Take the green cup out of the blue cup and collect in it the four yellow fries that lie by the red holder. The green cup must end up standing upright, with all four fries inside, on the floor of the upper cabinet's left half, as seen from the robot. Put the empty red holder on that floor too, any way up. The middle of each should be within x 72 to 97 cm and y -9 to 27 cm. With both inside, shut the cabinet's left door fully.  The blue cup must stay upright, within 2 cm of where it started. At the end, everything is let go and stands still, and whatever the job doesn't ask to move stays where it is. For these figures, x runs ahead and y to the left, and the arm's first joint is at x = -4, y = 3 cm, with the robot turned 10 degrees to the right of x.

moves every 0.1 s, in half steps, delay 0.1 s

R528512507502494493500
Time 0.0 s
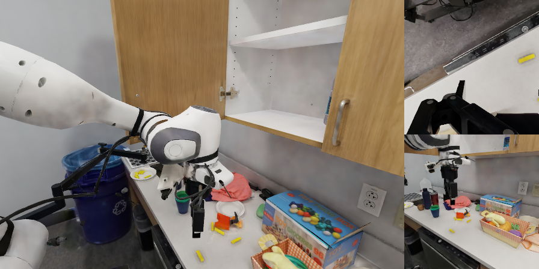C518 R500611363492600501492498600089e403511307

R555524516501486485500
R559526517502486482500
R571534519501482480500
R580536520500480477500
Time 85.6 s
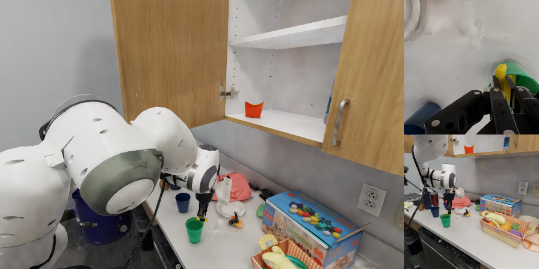C518 R504653420494599512480511403011e466531318

R471480489505486502490
R478480491503488501490
R481480494503490501490
R482480496504490501490
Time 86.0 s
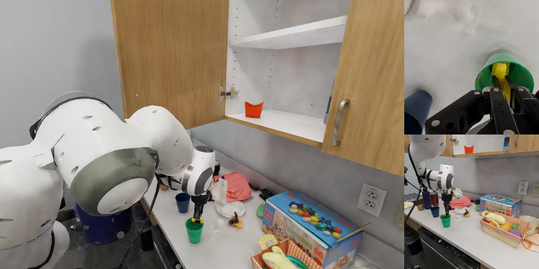C518 R500654418493599513487511402011e465529316

R482478498504490501490
R484478497504490501490
R491478499503494501490
R496478501
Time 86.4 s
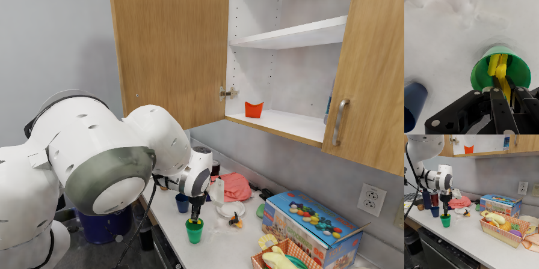C518 R497654417492599513490512401011e464528315

R501478504
R502478506
R502478506
R503480503
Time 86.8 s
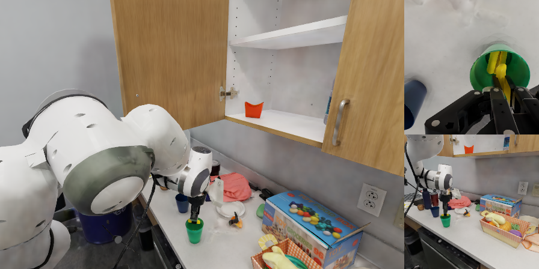C518 R496653417491599513491513401011e464528315

R503486501
R502492499
hold
hold
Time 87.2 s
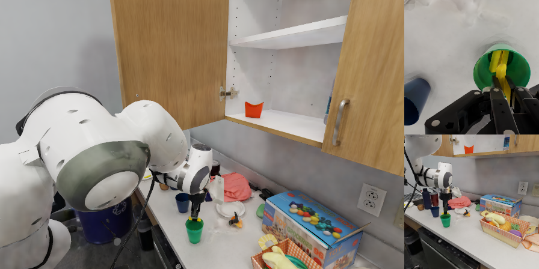C518 R497651418492599514492514401011e462527314

R497504499
R497504499
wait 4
R500518500
R500536500
R501552502
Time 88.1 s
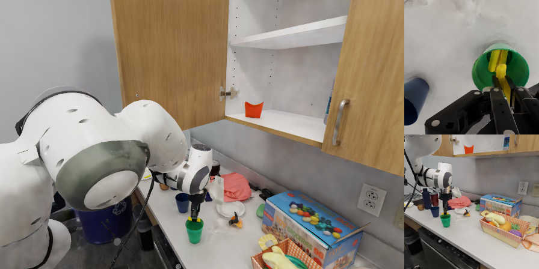C518 R496651417491599514492513401011e462527315

R500562506
R502558512
R504552518505500496490
R505542519505500496490
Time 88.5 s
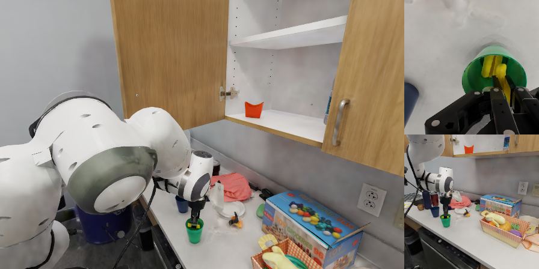C518 R496658415490599512492511401011e465529316

R505534519505500496490
R507522519505502496490
R507514519505502496490
R509510518505502496490
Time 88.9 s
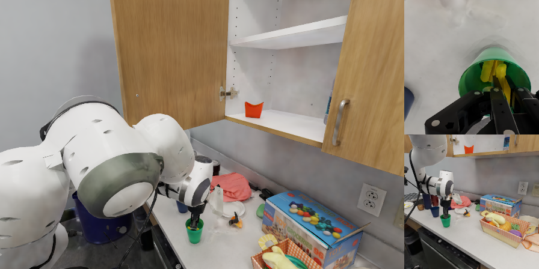C518 R495662415489599512493511401011e467531317

R509508518504502494490
R509508518504502494490
R509508518504502494490
R506508515503502497514
R504506511502502499512
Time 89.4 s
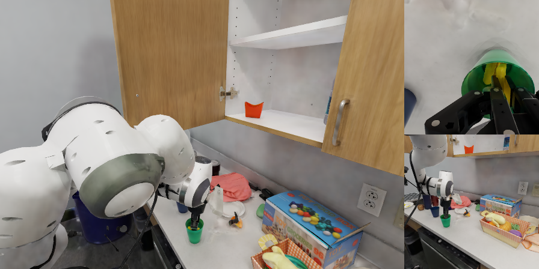C518 R496663416491599513493512401011e468532318

R505502507502500499512
R506500504
R503498501
hold
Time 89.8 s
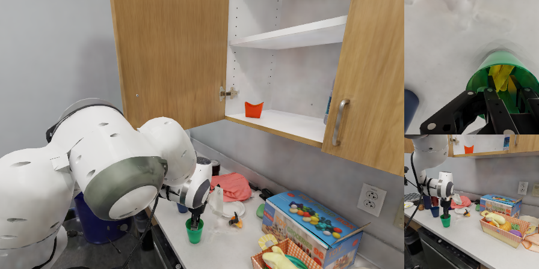C518 R496664418492599514492513401023e468533318

hold
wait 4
R499468498
R499438498
R503420497502508510500
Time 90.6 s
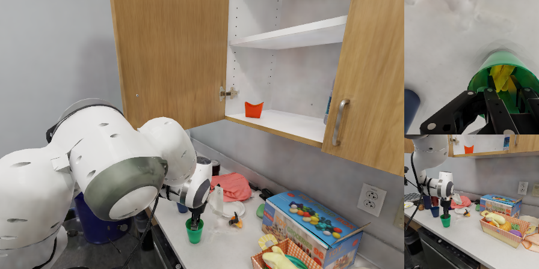C518 R497663418492599514492514401023e469533318

R505412490499514520500
R509434484499522532500
R508456486502524540500
R505474492504528545500
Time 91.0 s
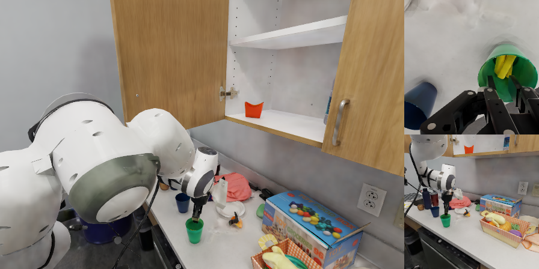C518 R498652419486597518482515403023e467530313

R501484497508528550500
R498486505511528553500
R499484509512528555500
R500484511512530555505
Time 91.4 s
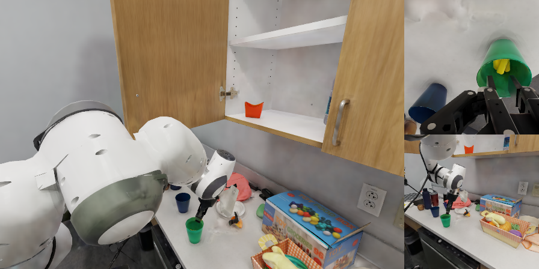C518 R501650418471593523465512407023e471534309

R500482513512530555505
R500482513511532553507
R500484513511532553500
R502484510511532553505
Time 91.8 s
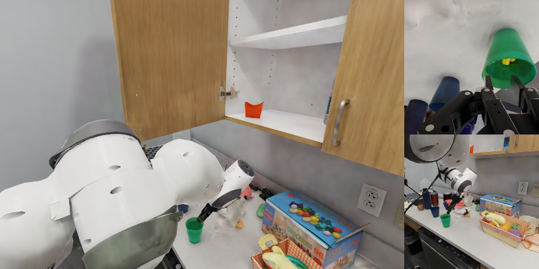C518 R503650418456583534448507415030e478542304

R502484510511532553500
R503484509511530553500
R505482509511530553500
R506480511512530555500
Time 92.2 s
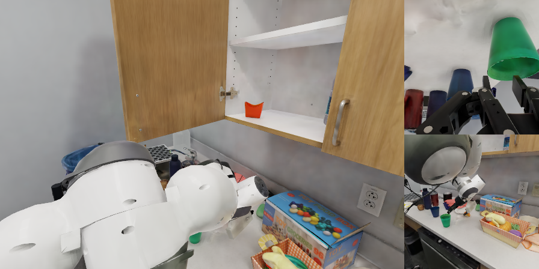C518 R504650419447572544435498424033e482549300

R506480511512532555500
R503480508511522541500
R498480505508512527500
R495478504506502517500
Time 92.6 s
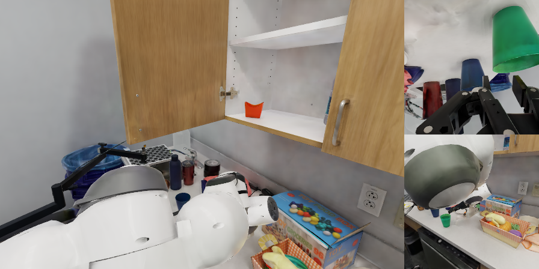C518 R506650420441557557425485436033e486557295

R491476505504500511500
R491474505503498509500
R491474505503498509500
R494478502502498506500
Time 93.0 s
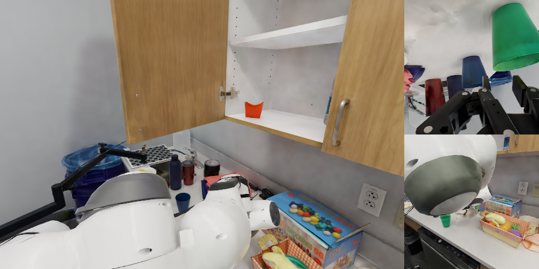C518 R506649420439554558424483437033e486559294

R496486501
R497494499
hold
hold
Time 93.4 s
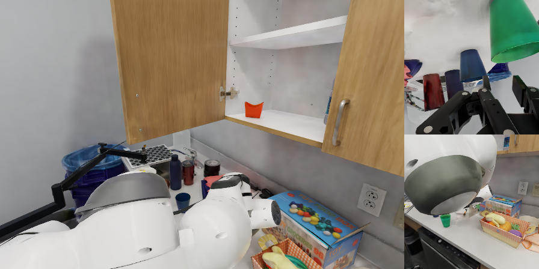C518 R505647421438552559425482436033e486558294

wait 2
R494518502
R488532507
R481546513
R479556518
R482556521
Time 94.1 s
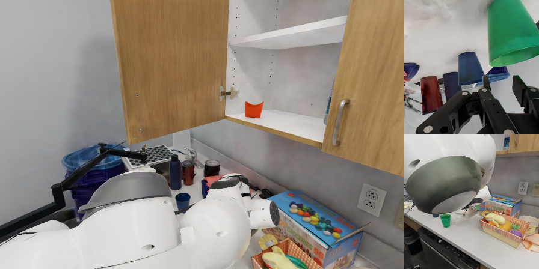C518 R504649421437552557426480436033e487559295

R485552523
R489544521505502496500
R492538518505502496500
R496528512505502496500
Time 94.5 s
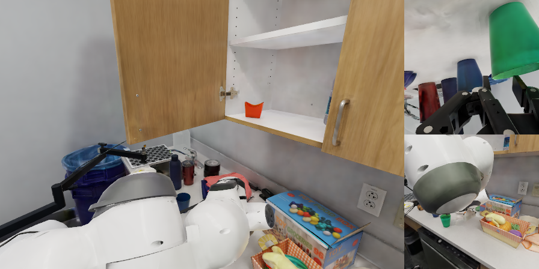C518 R501654423436553556426480435033e488560298

R499524509505504496500
R503520508505504496500
R503518508503504497500
R500518506
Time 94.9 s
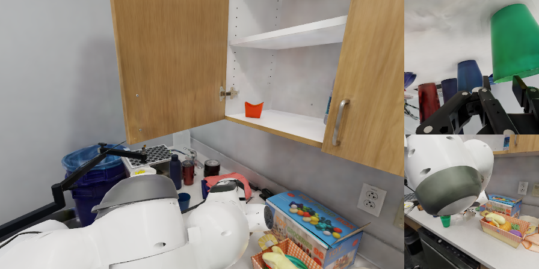C518 R501655424436552557426480435033e488562298

R500518506
R498516505503502497467
R497512503503500497467
R498506501501500497470
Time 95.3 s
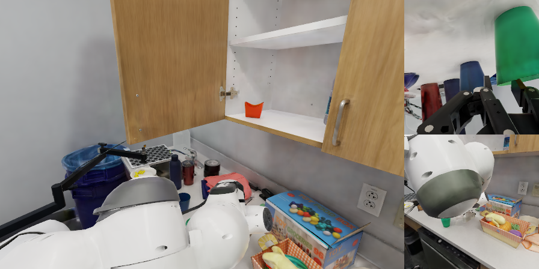C518 R501657425437552558425481436025e489563298

R499502498499500498481
R501500496499498498491
R501500496499498498494
R501500496499500498494
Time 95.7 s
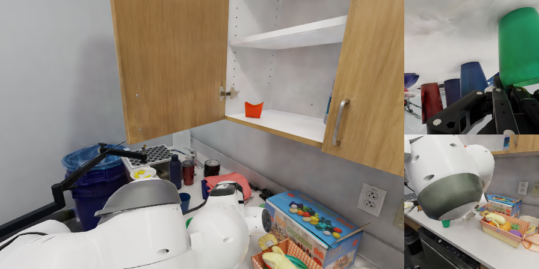C518 R501658425438552559425482436007e489563298

R501498496500500500494
R501500496
hold
hold
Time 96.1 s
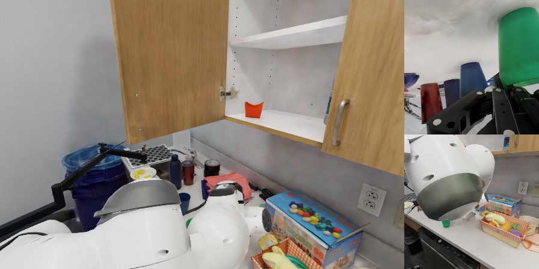C518 R501658425438552558425483436007e489563297

hold
R501474502
R501448502
R520406508498512501495
R536372510496522501494
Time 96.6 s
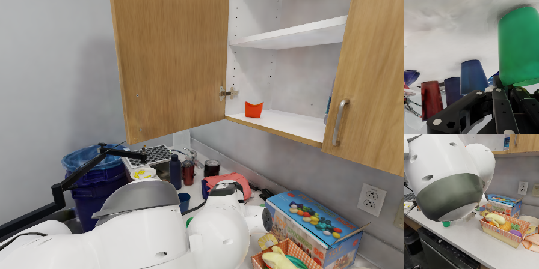C518 R502655425438552560425484436006e488562296

R550348509494532502495
R557340509494538502495
R557342509492540503495
R555346510492540503495
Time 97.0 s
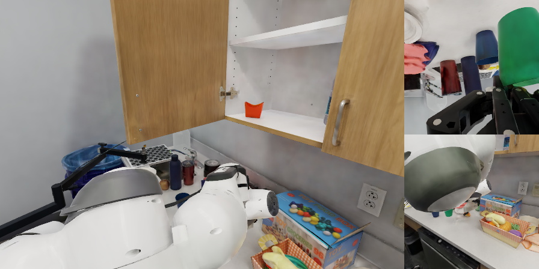C518 R509637427446551567418484445006e485556292

R555350512492540503495
R555350512492540503495
R557350509493538505494
R557348505493536505495
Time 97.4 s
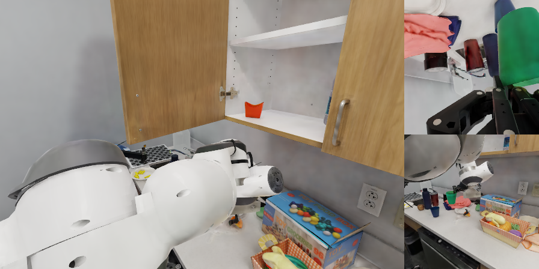C518 R519612429461551576408483464006e476544289

R562344501493534505495
R566340499495532504495
R568334494497528503495
R565332491497526503495
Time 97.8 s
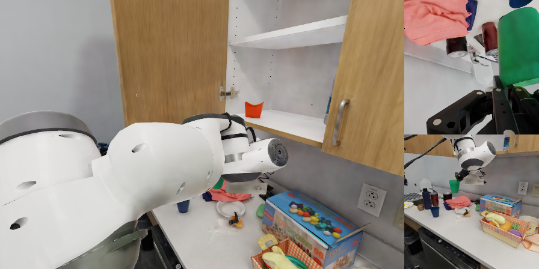C518 R528592429473552581404482479006e468535289

R561328486498522505494
R558326483499518504495
R554324480499518504495
R554322480499518504495
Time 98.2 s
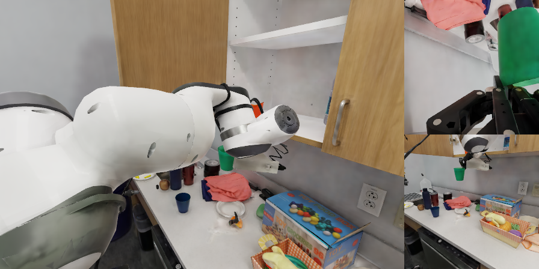C518 R537573427482553583402483490006e463529291

R556322477500522506495
R557322475502526506495
R561326474501532504495
R564330470501540504495
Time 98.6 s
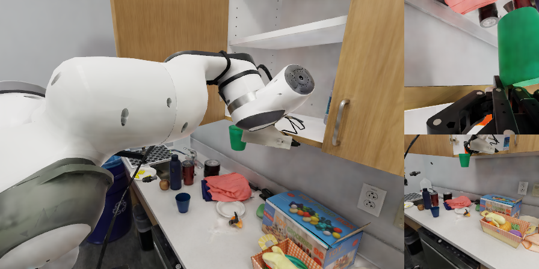C518 R548548423494553585402483503006e458525295

R563344468499546504495
R562356471499552503494
R561374475501556502495
R562386484502558499495
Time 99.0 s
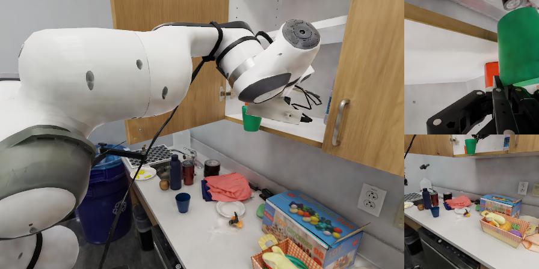C518 R559530417512553584405482525006e453521300

R568414505502556499495
R573436524502550499495
R562452530503538501495
R548472538504524501495
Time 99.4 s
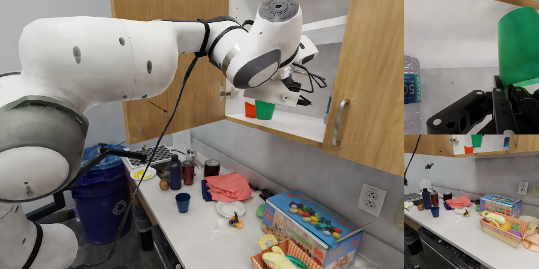C518 R569521416533554578413484548006e449519307

R539486537507512502495
R534494534510504503495
R531496533510502503495
R528494530510500503495
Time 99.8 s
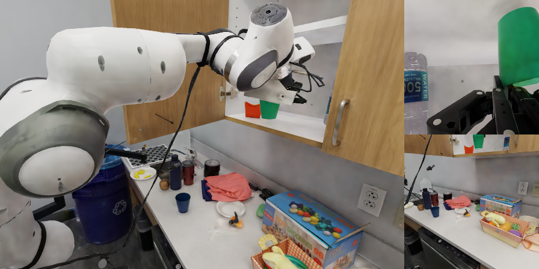C518 R574522422541554573418485556006e453521312

R523490528508500504495
R518486525508500504495
R515484524508500504495
R515486522507502502495
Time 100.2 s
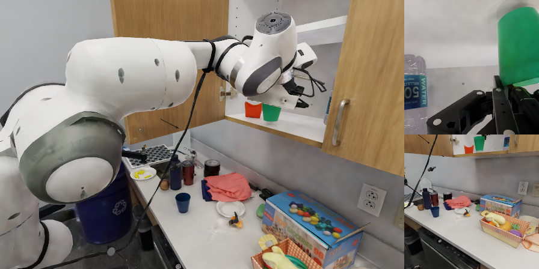C518 R577525425540554574418485556006e457523313

R515486522507502502495
R513486519507502502495
R510482516508500504495
R509480512508500504495
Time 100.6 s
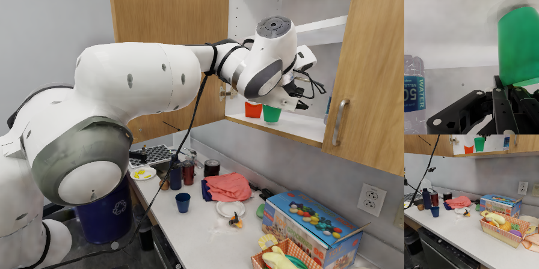C518 R578526426541554574418485556006e458524314

R507478508505502502495
R507480508505502502495
R505480509
R503484508
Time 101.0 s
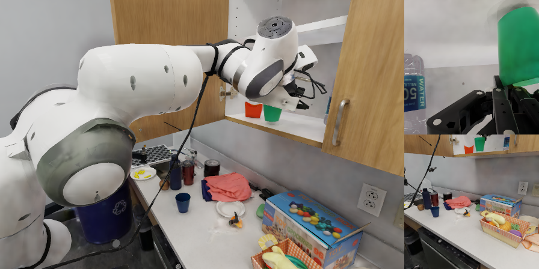C518 R579525427541553574419484556006e459525314

R501490504
hold
hold
hold
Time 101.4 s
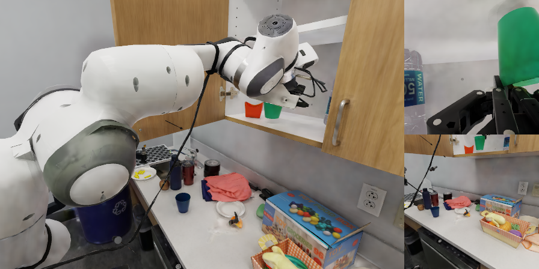C518 R580523428541552575419482556006e460525315

R497504499
R496504499
R497502499
hold
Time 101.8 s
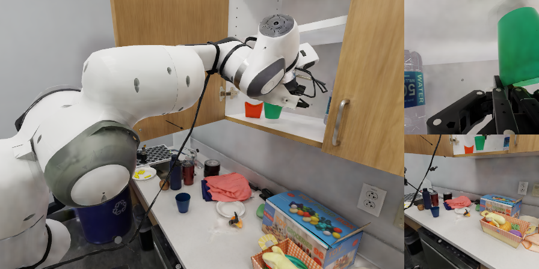C518 R580523428540552575419482556006e460526315

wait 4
R500510500
R500520500
R498528501
R498536501
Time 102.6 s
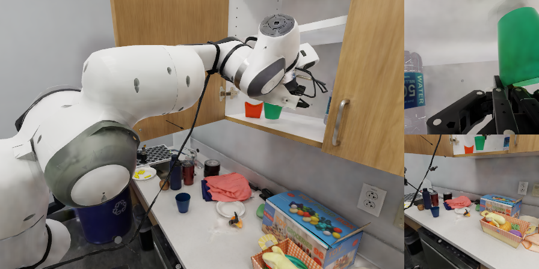C518 R580524428540552575419482556006e460526315

R499534498
R501530497
R501518497
R501512497
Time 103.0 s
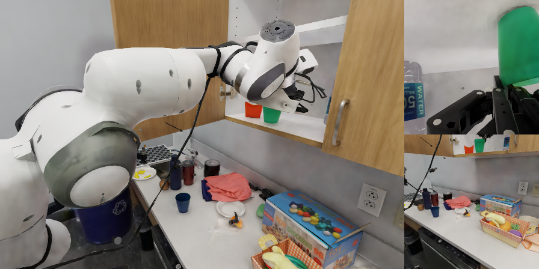C518 R579528428539554574419481556006e460526314

R499506498
R499504498502500495495
R499504498504500494495
R499504498504500494495
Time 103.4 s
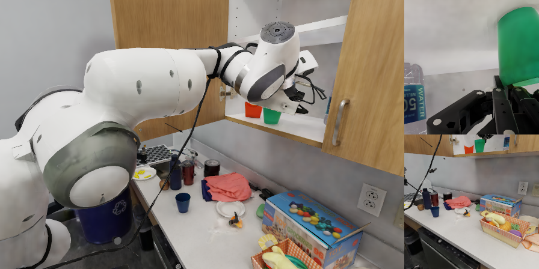C518 R579528428539554574419481556006e461526314

R497504499503500497525
R494504500502500499525
R494504500500500500523
R494500500500500500513
